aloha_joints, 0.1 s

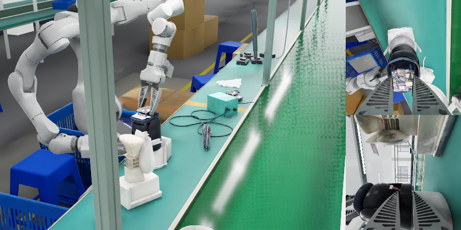R joints -137 3 19 -106 85 -25 45, 343 -265 106, 98 17 8, 9 -2 -100, 31. L joints -18 8 94 -96 115 -58 40, 376 -210 250, -9 -37 -93, 96 -29 2, 50. Camera 1085 -1673 888, -35 86 -38, 93 38 0
[-0.321, 0.142, 1.644, -1.668, 2.013, -1.005, 0.691, 0.42, -2.385, 0.045, 0.326, -1.844, 1.476, -0.432, 0.780, 0.26]

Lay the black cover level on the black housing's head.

[-0.322, 0.142, 1.647, -1.664, 2.017, -1.002, 0.695, 0.37, -2.385, 0.045, 0.326, -1.844, 1.476, -0.432, 0.780, 0.00]
